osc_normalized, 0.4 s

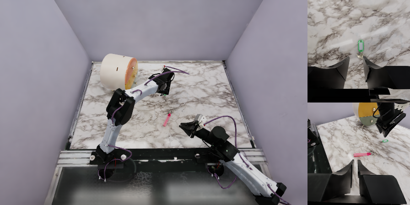R 153 -121 123, 58 81 -9, 81 -59 -1, 13. L 425 -28 68, 58 -18 -80, -27 -96 3, 44. Camera -113 44 852, 49 -1 -87, -1 -100 0

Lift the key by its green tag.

[-0.004, 0.001, 0.000, -0.002, 0.005, -0.004, 0.73, 0.069, -0.086, -0.078, 0.060, 0.074, -0.011, 0.11]
